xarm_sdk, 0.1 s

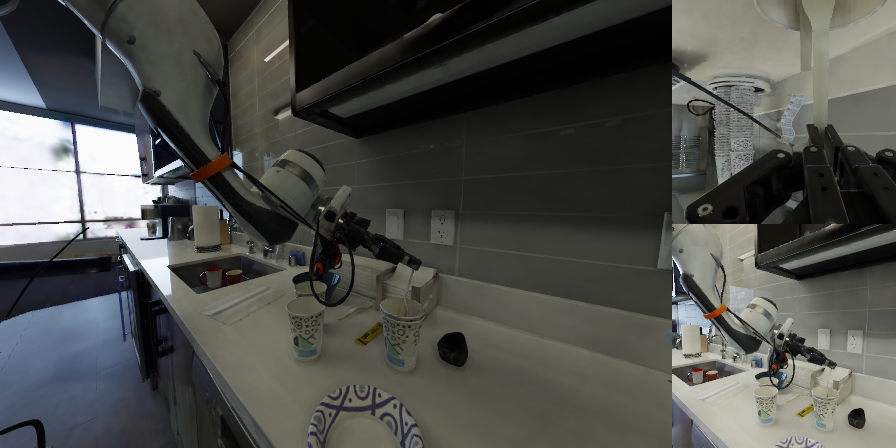R 607 -192 218, 45 -78 -44, 87 50 0, 9. Camera 186 -359 340, 74 67 -10, 67 -74 0
arm.set_servo_cartesian([606.7, -192.3, 217.5, -179.5, 63.9, 120.3])
arm.set_gripper_position(82)

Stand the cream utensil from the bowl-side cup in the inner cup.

arm.set_servo_cartesian([604.4, -192.8, 194.6, -180.3, 63.7, 120.1])
arm.set_gripper_position(2)
